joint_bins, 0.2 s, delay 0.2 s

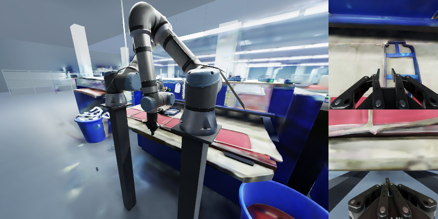R joints 7 -136 -144 10 90 96, 93 41 79, 0 0 -100, 0 -100 0, 1. L joints -78 -133 -131 17 87 7, 554 281 158, 41 4 -91, 8 -100 0, 40. Camera -426 -461 488, 76 58 -30, 61 -79 0

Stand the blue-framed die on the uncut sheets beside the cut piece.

128 128 128 128 128 128 3 127 116 134 133 129 126 114
